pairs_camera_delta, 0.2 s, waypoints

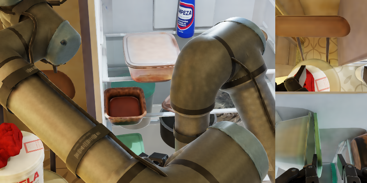R 17 217 1411, -75 -37 54, -1 -82 -57, 34. L -245 -51 1095, -5 45 89, 100 -3 7, 88. Camera 1096, 0 -82 -57

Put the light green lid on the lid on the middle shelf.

R: position x=+0 y=-1 z=-1 grip=-3
